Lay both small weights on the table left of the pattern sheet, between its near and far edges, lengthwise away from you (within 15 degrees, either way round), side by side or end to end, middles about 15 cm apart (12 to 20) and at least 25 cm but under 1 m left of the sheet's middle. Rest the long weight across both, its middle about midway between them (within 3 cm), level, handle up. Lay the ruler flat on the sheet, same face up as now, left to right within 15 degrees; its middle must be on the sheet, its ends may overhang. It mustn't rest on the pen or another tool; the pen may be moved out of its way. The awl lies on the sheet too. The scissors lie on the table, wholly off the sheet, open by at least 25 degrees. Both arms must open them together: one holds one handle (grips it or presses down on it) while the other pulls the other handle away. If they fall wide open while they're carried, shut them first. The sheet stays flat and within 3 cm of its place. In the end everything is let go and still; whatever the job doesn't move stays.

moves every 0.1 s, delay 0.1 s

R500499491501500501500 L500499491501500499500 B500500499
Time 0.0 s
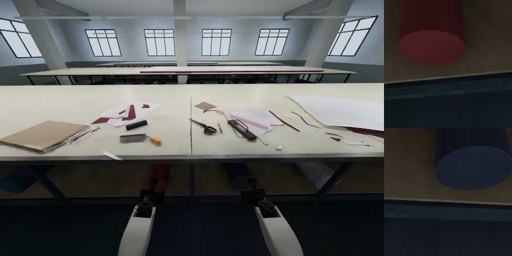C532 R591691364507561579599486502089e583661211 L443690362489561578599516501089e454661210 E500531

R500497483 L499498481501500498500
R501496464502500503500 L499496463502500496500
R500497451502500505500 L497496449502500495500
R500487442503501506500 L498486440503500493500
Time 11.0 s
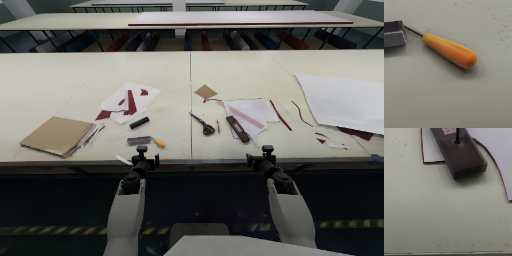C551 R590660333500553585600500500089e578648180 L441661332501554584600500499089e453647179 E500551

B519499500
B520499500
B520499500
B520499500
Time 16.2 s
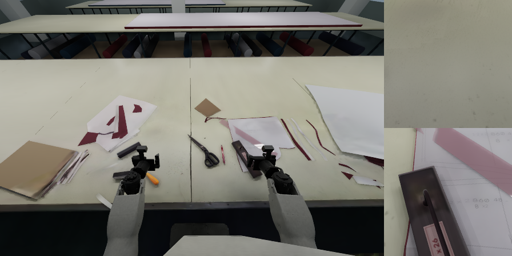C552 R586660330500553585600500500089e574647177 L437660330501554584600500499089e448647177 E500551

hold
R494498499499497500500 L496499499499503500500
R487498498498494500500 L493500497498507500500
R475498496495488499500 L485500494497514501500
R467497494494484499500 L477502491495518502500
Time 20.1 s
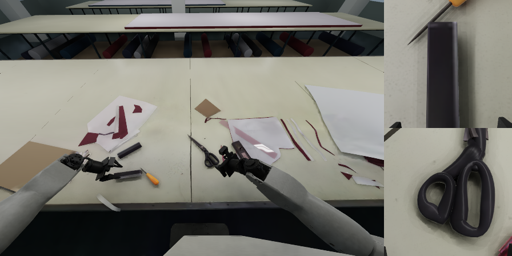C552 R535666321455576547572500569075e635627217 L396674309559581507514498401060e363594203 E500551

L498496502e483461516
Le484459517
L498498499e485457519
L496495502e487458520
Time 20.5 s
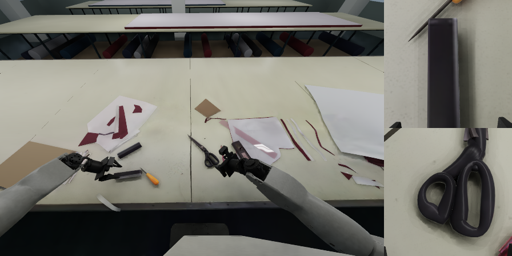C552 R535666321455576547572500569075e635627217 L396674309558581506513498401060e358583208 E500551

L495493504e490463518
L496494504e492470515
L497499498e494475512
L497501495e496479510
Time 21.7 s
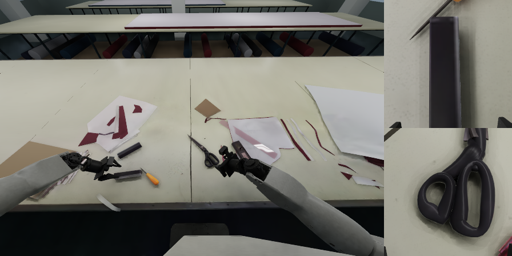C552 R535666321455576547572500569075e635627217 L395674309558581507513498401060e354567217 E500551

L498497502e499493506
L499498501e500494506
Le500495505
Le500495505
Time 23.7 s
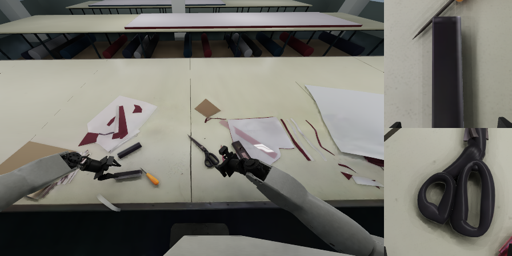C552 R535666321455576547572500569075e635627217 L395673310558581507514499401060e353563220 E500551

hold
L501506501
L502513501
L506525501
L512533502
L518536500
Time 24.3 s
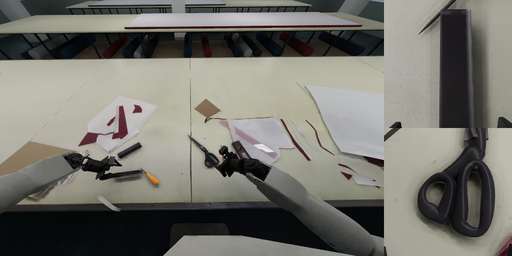C552 R535666321455576547572500569075e635627217 L395678312558581509515500401060e354566222 E500551

L521532499
L517522500
L512516500
L506509499500500500460
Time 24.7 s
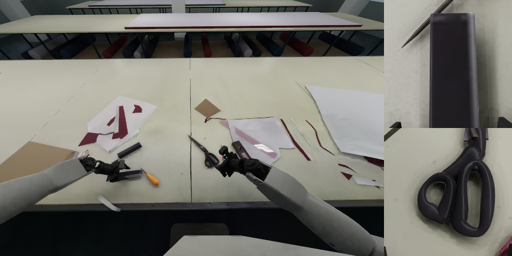C552 R535666321455576547572500569075e635627217 L402689312559581508514500401060e356573227 E500551

L501504498500500501460
L499502497499500501460
L498501499500500501472
L498501499500500501472
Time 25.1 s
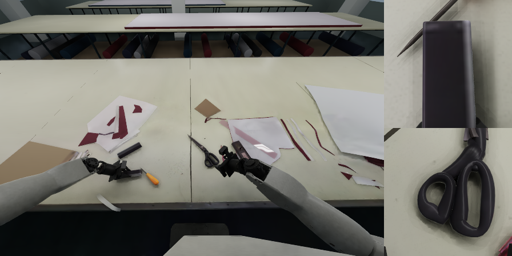C552 R535666321455576547572500569075e635627217 L403690312559580508513500401029e357574228 E500551

L498501499500500501472
L499501499
L498501499
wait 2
L500492504
L502484507
L502468505
L501451504
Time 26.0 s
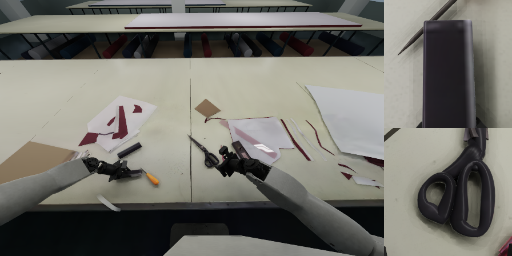C552 R535666321455576547572500569075e635627217 L403690312556582507514499401029e356573227 E500551

L508447511502496497490
L516451523504491496490
L530463530504483496490
L542472529503478496490
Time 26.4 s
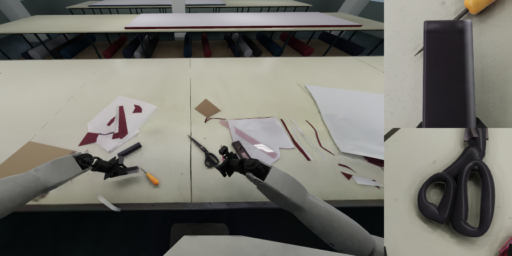C552 R535666321455576547572500569075e635627217 L403678313553584512525498403029e354567223 E500551

L551479529502477495490
L553483529502477495490
L553486532503476495490
L555486532503477495490
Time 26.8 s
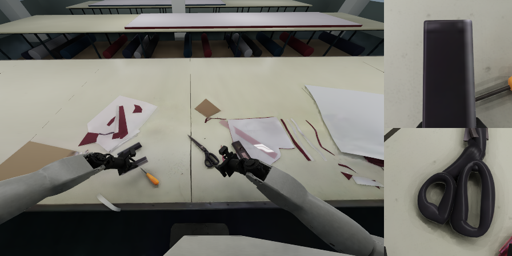C552 R535666321455576547572500569075e635627217 L416676323543585532558501418029e355568225 E500551

L557485530502477494490
L557485532503477495490
L557485532503477495490
L558485533503477494490
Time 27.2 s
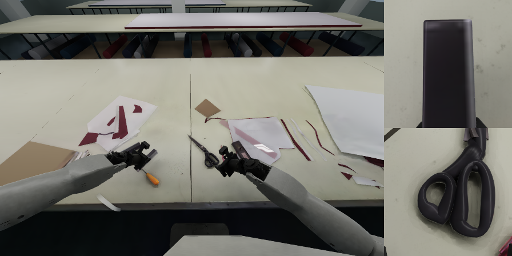C552 R535666321455576547572500569075e635627217 L431677333527585546583503445029e359578232 E500551

L559485533504476494490
L557485532504478495490
L545485524504487495490
L542489523504486494490
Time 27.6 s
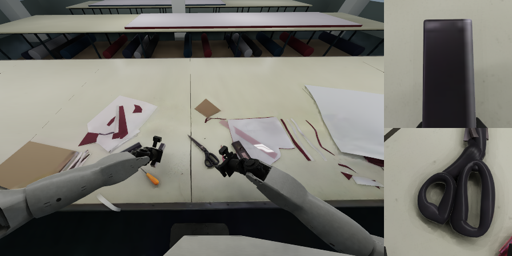C552 R535666321455576547572500569075e635627217 L447677342511584553597504475029e368592243 E500551

L536493527504478496490
L531502528504481498490
L537509525504489495490e532528523
L532510516503496494490
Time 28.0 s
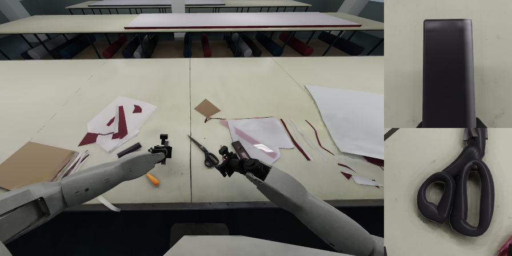C552 R535666321455576547572500569075e635627217 L455682348497583556600505498029e377603250 E500551

L518509511503499496490
L505505509504499497490
L499503510505498498490
L502501503503499498490
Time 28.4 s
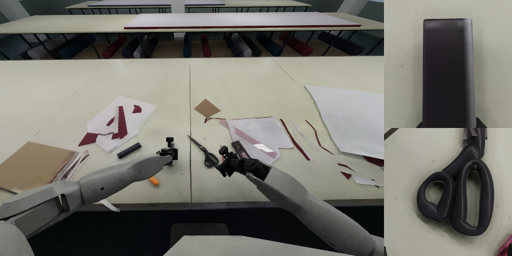C552 R535666321455576547572500569075e635627217 L462690349499583556600502499029e383608253 E500551

L504503495
L503501497
L503500499
L504499499
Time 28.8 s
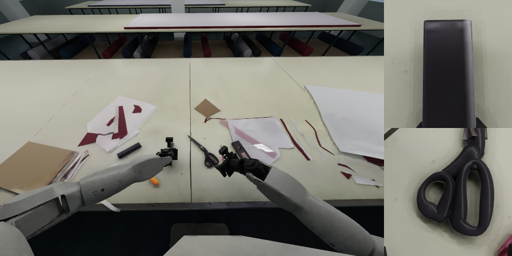C552 R535666321455576547572500569075e635627217 L461690349499581559600502500029e383609252 E500551

L504499499
L504499499
L505499499
L503499499
L503499499
L502499499
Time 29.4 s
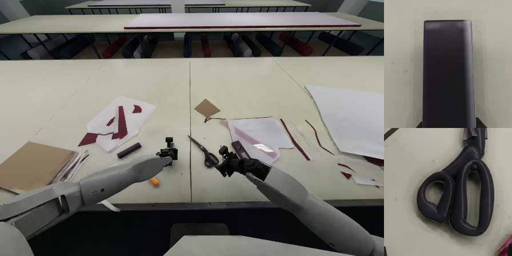C552 R535666321455576547572500569075e635627217 L461690349499581559600501500029e383609252 E500551

hold
hold
L500499500500500500518
L500500500500500500518
L501499500500500500517
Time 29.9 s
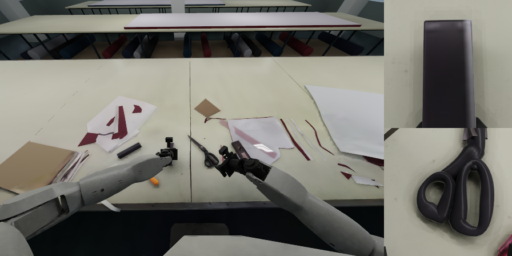C552 R535666321455576547572500569075e635627217 L462690349500581559600500500035e383609252 E500551

L500498500
L500498501
L500498501
L500498501
L500491498
L500483496
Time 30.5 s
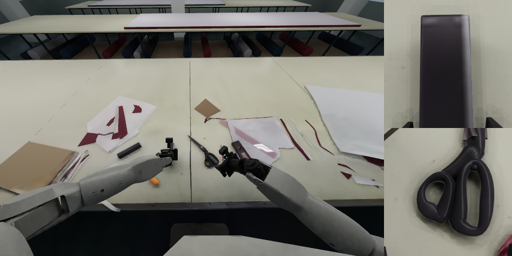C552 R535666321455576547572500569075e635627217 L462690349500581559600500500045e383609252 E500551

L499470492
L492462491
L479463495500505500500
L468469500500511501500
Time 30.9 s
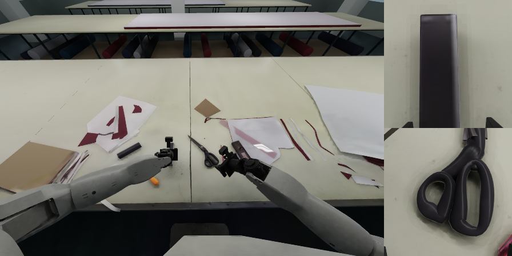C552 R535666321455576547572500569075e635627217 L463681344502581558600499498045e378604250 E500551

L448479505499515502500
L435484508499517503500
L428486509499519503507
L425486509499519504507
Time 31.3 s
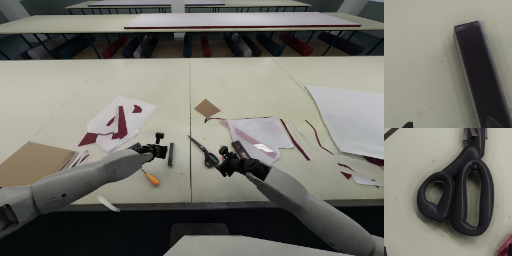C552 R535666321455576547572500569075e635627217 L448673345517582554596497474046e367591244 E500551

L427486509498518504506
L429485510499518503500
L433485511499518503505
L454489508500510503500
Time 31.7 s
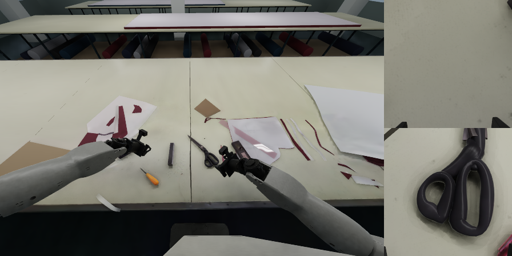C552 R535666321455576547572500569075e635627217 L423670347530585544585498447053e360577237 E500551

L454488509500511503500
L452490506499516501500
L436490510500517502500
L436494511501514503500
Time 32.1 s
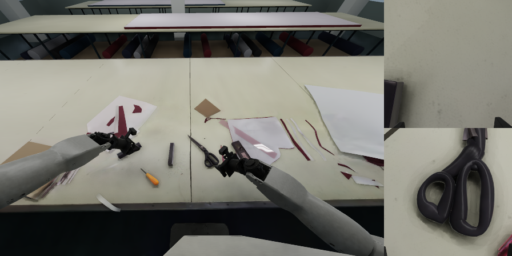C552 R535666321455576547572500569075e635627217 L407668348538586534571497429055e358573236 E500551

L447499509500513503500
L469507506500507502500
L486511505
L500506503
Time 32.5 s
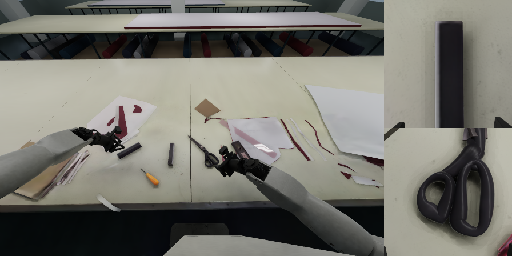C552 R535666321455576547572500569075e635627217 L387669351539587530561500421055e358572237 E500551

L502502501
hold
hold
L498499499
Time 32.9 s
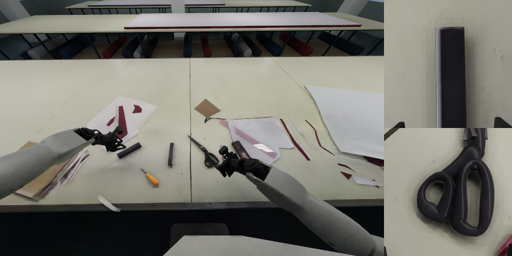C552 R535666321455576547572500569075e635627217 L388670352539587530560500420055e359574238 E500551

L498499499
hold
L499507498
L498515498
L497529496
L500540497
L508540501
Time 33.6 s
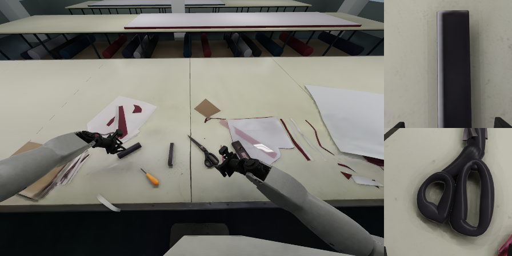C552 R535666321455576547572500569075e635627217 L386677351539587530560501420055e360576240 E500551

L514535505
L514523509
L513515509
L506507506500500499460
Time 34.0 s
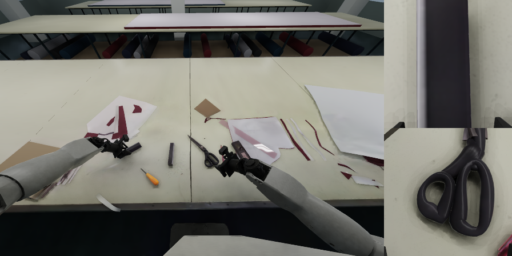C552 R535666321455576547572500569075e635627217 L390690352540587529560500420055e364583244 E500551

L502502502500500500460
L498499501500499500460
L499498500500500500472
L499498500500500500472
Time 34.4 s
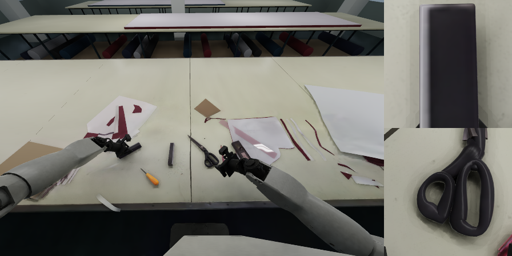C552 R535666321455576547572500569075e635627217 L391691353540587530560500420029e365584246 E500551

L499498500500500500472
L499498500
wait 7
L500492505
L500486510
L501472508
L501457510
L505451511503497499490
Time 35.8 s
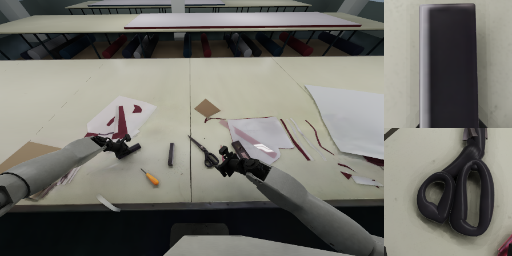C552 R535666321455576547572500569075e635627217 L391690351539589525560497420029e365583245 E500551

L510450517505494499490
L518458519506486499490
L526467515505480498490
L536477509505478497490
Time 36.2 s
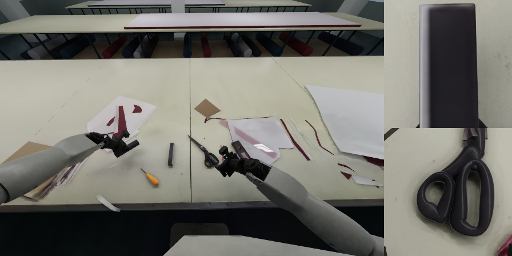C552 R535666321455576547572500569075e635627217 L393679352532589531571499430029e361578241 E500551

L540485502503478498490
L540488500502477498490
L540487503503477498490
L539486508504477499490
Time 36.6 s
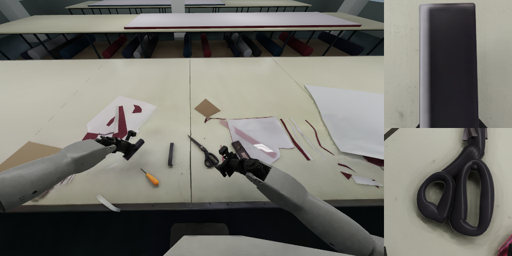C552 R535666321455576547572500569075e635627217 L405679349520589540591499458029e360579238 E500551

L541487509505477499490
L538492509504478498490
L537496508504479498490
L529504509504486499490
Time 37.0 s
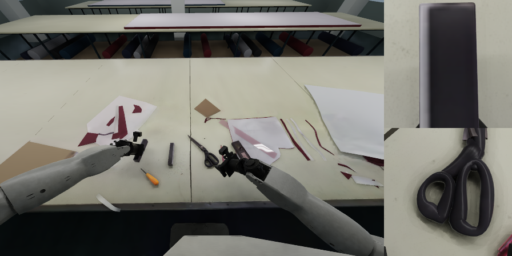C552 R535666321455576547572500569075e635627217 L416680347504589545600501491029e363584239 E500551

L524509511505493499490
L514508513505498499490
L504507514504499501490
L500503513504499501490
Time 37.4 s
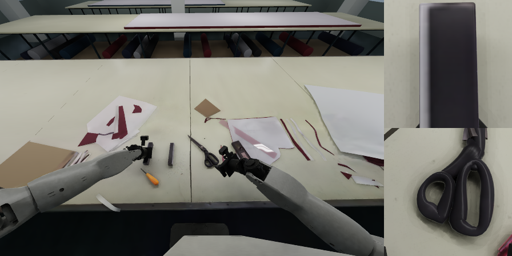C552 R535666321455576547572500569075e635627217 L424689346501589545600499500029e367592242 E500551

L501501512505499500490
L504500505504499500490
L505502498
L504501498
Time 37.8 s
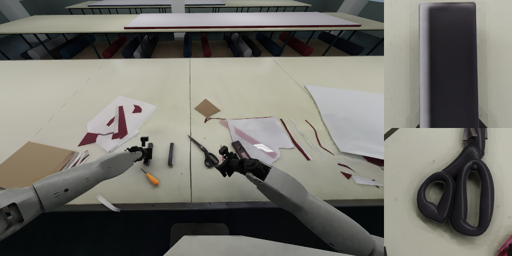C552 R535666321455576547572500569075e635627217 L423691347500588548600500501029e368593242 E500551

L504499500
L504499500
L504499500
L504499500
L503499500
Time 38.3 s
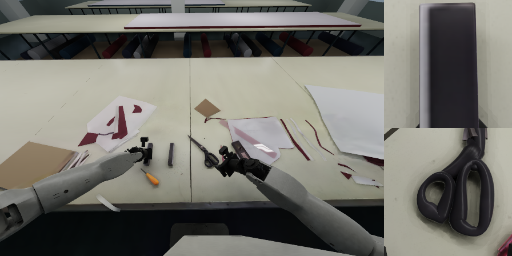C552 R535666321455576547572500569075e635627217 L423691348499587549600500501029e368593242 E500551

L503499500
L503499500
L503499500
L502499500
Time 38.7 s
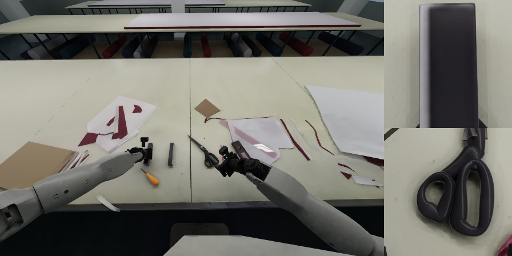C552 R535666321455576547572500569075e635627217 L423691347498587550600501502029e368594242 E500551

L502499500
L502499501
L502499500
L502499500
L502499501
L502499501
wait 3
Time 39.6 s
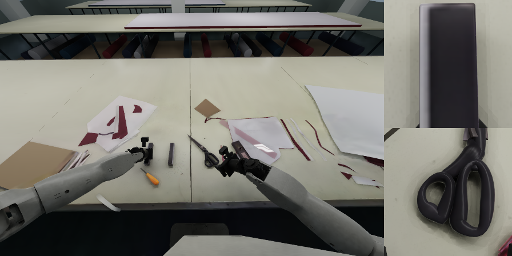C552 R535666321455576547572500569075e635627217 L424691348499587550600501501029e368594242 E500551

hold
L499499499499501500518
L499499500499501500518
L499498500500500500516
L495499500
L495499499
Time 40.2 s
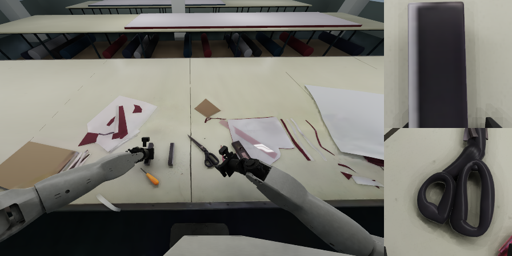C552 R535666321455576547572500569075e635627217 L425691348501587550600499500044e368594242 E500551

L495498500
L497498500
R502503505497500500490 L498491498
R505507510494500500490 L498483496
R509513521490500500479e503492530 L501470492
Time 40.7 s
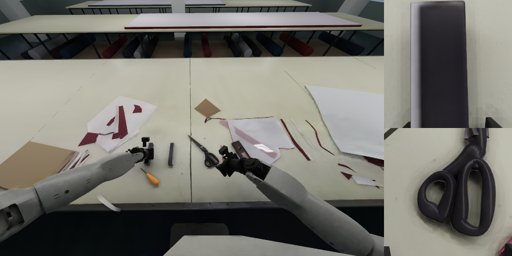C552 R536667321455577545572501570067e635627218 L425690347500587549600500500044e368593241 E500551

R509516527487499501485e503488540 L502460491
R512517533485499501478e502487546 L516464491503504500505
R518517539485501501487e503482549 L529475491505507500505
R515511534489501501487e504482542 L545490488506510499508
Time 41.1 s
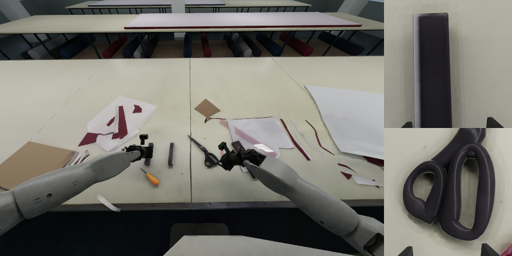C552 R538675328453583530571515569038e635624230 L428677344501586552600500498047e365588239 E500551

R512508527491501501495e504483534 L560499485506512498506
R508502517496501500500 L567503484507513498509
R505497510 L570503484507513497507
R501497502e509486509 L568502485507513497510
